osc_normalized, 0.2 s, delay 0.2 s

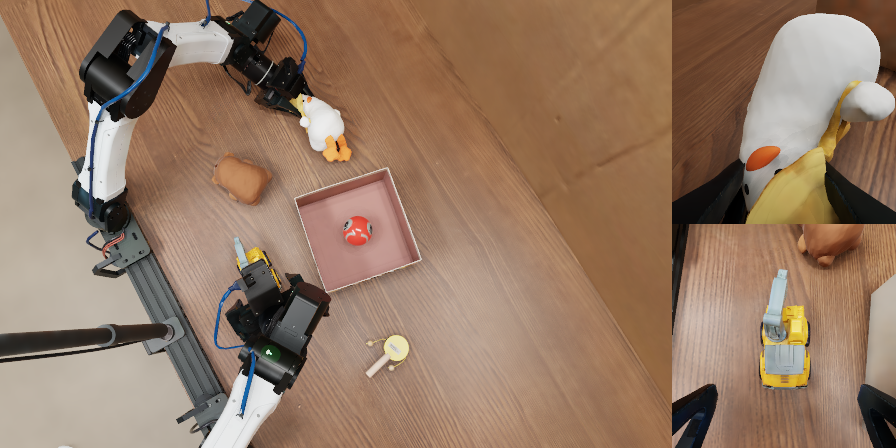R 197 -33 120, 0 57 -82, 100 -1 -1, 92. L 441 269 27, 42 -76 -50, -87 -49 1, 40. Camera 282 -126 1129, 8 14 -99, 87 -49 1

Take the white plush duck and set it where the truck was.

[-0.005, 0.082, -0.133, 0.009, -0.026, -0.002, -0.73, 0.000, 0.000, 0.000, 0.000, 0.000, 0.000, -0.74]
